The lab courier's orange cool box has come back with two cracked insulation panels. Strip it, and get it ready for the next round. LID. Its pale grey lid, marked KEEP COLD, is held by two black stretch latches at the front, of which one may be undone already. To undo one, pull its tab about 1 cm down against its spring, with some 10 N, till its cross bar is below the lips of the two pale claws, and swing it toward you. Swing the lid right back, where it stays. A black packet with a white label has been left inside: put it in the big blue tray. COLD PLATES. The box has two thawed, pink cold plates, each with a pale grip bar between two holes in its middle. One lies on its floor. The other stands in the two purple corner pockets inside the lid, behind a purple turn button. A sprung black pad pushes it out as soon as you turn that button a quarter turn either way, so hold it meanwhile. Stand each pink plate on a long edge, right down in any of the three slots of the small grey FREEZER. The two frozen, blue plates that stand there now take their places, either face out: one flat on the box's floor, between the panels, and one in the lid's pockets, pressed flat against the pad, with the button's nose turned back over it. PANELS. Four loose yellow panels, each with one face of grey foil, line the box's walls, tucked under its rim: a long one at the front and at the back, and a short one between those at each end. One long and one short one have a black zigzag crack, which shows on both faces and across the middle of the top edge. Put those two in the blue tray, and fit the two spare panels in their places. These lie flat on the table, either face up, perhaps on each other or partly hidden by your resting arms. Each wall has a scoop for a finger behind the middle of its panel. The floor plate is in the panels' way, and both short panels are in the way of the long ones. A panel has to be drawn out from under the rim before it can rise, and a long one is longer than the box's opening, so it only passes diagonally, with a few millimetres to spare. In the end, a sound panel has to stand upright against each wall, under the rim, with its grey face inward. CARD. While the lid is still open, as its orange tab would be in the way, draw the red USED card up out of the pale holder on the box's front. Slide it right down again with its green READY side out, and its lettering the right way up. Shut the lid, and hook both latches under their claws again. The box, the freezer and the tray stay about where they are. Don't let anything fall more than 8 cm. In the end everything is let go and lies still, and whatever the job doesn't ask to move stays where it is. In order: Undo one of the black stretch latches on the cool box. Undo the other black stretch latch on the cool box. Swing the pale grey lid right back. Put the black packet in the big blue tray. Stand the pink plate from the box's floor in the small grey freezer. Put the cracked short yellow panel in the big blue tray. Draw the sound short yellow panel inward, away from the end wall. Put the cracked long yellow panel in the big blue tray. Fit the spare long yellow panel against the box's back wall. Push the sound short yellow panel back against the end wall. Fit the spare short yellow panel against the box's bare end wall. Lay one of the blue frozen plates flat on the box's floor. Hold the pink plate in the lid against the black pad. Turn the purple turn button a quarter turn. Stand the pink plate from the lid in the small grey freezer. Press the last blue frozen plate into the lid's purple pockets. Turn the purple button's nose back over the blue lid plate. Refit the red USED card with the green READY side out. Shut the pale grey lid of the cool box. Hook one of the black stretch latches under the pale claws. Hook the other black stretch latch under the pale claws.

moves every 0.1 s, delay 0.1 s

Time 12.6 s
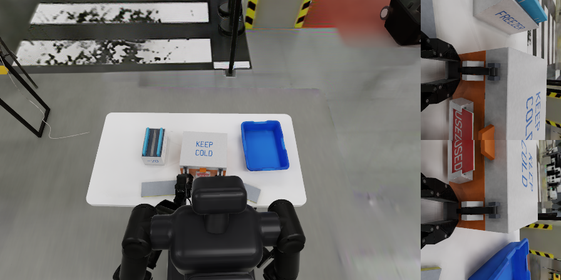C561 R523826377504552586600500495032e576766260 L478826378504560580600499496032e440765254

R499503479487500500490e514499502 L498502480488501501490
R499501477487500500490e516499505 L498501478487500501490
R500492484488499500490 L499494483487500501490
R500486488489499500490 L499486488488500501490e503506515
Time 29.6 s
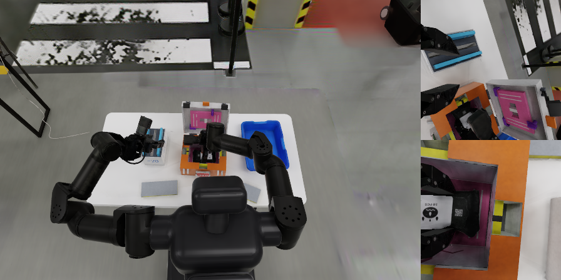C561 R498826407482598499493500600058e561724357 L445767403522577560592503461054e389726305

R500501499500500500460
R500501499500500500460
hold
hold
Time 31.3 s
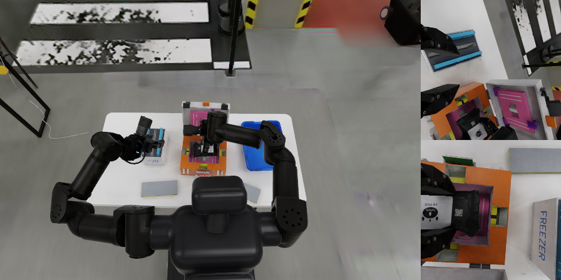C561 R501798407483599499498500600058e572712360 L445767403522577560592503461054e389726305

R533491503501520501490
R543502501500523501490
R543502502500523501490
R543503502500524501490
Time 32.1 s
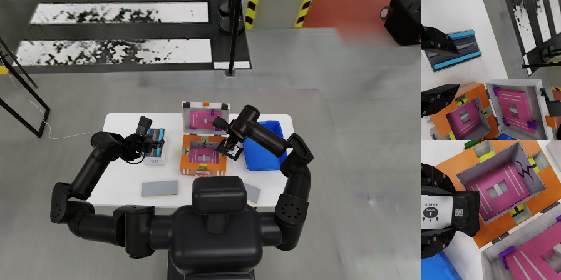C561 R535800407486599510557500582058e592723352 L445767403522577560592503461054e389726305

R553502509500527500490
R549504505500526501490
R549505505500526501490
R548506503499525501490e526501483
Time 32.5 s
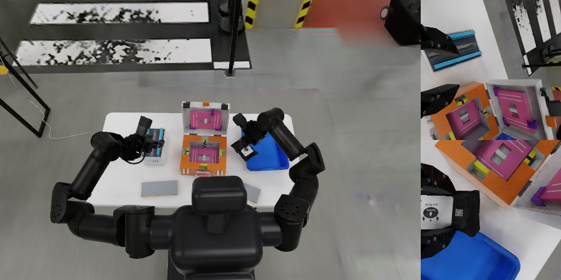C561 R555802409491599515583499555058e602726346 L445767403522577560592503461054e389726305

R548505505500525500490e529494483
R551506505501524499490
R548507503500524500490
R537517502500519500490
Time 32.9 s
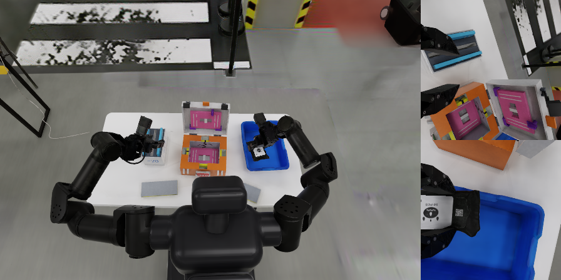C561 R575805410496598517598500522058e612727338 L445767403522577560592503461054e389726305

R524528503500512500490
R510539500500506500490
R503543501
R498537498
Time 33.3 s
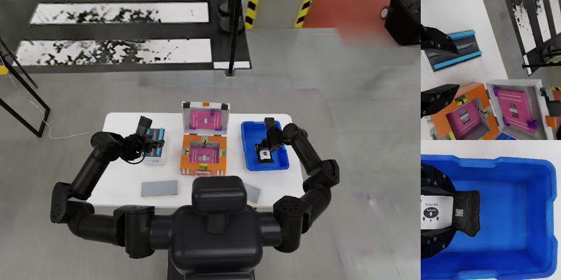C561 R584818411500598518600499506058e614730334 L445767403522577560592503461054e389726305

R499527500
R500518502
R499514501
R500507502
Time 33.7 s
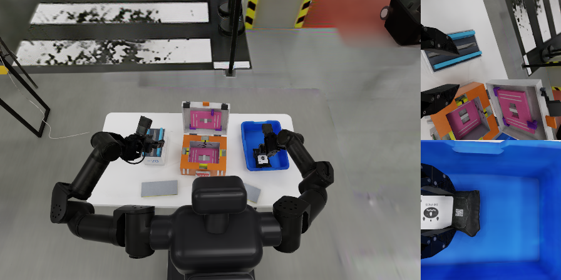C561 R584829410499599517600499506058e611734335 L445767403522577560592503461054e389726305

R499501502
R500498503
R500498503
R500498503
R500498503
R500498503
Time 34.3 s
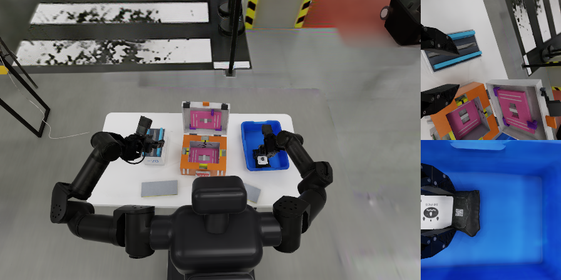C561 R584830410499599517600500506058e610734335 L445767403522577560592503461054e389726305

R500499502
hold
hold
hold
R500500500500500500514
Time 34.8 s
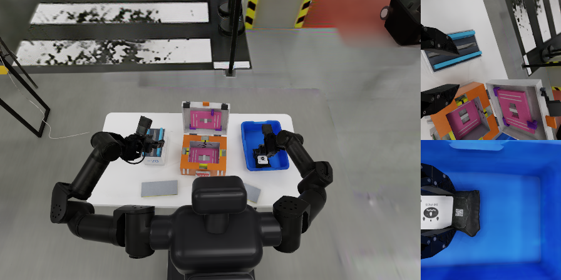C561 R584830411499598517600500506058e610734335 L445767403522577560592503461054e389726305

R500500500500500500513
R500500500500500500510
hold
hold
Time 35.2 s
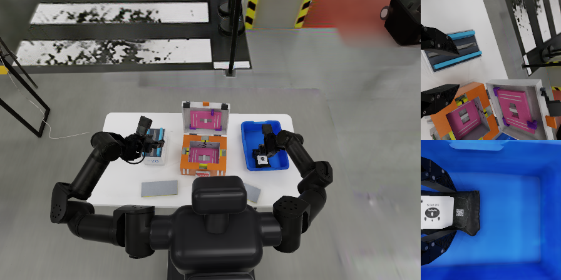C561 R584830411499598517600500506069e610734335 L445767403522577560592503461054e389726305

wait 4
R500491500
R500482500
R500467502
R500457501
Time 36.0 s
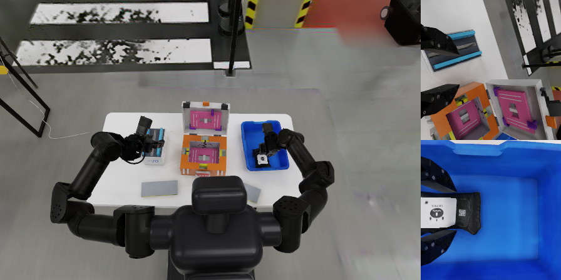C561 R584825410499599517600500506069e611733335 L445767403522577560592503461054e389726305

R495448503
R490444502
R468459501501500500460
R451477500502501500460
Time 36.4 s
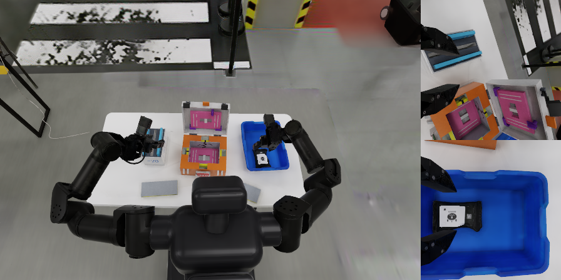C561 R579803411500598518600499504060e613730336 L445767403522577560592503461054e389726305

R434492495501500501470
R432498494500501500488
R429500493500501500500
R430499494501501500500e472506515
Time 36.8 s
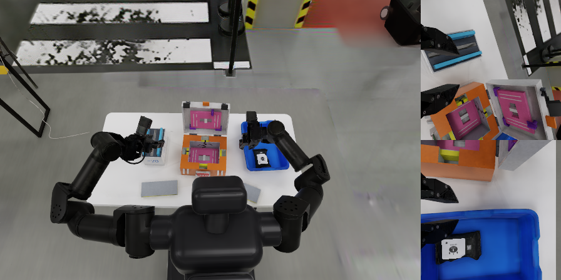C561 R554800410500598519600499502030e605733339 L445767403522577560592503461054e389726305

R430499494501501501500e470502517
R433498495501501500500
R432499494500501499500
R432499495500502499500
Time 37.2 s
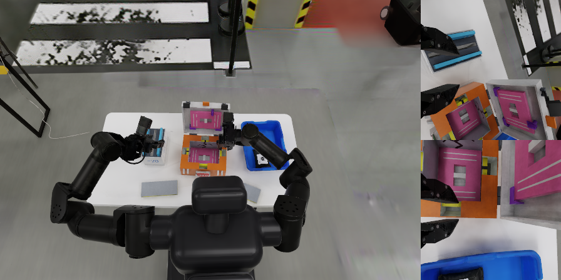C561 R525800408500598520600500499030e591736345 L445767403522577560592503461054e389726305

R442505496e461495513
R453511497501501500500e468492511
R477527500
R490541498
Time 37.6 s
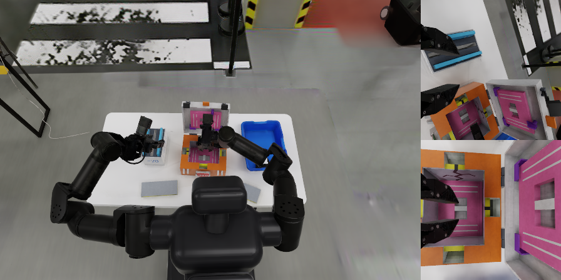C561 R502803407500598521600501497030e575736350 L445767403522577560592503461054e389726305

R502536498
R502524497e498497502
R501511499e501494504
R504503501
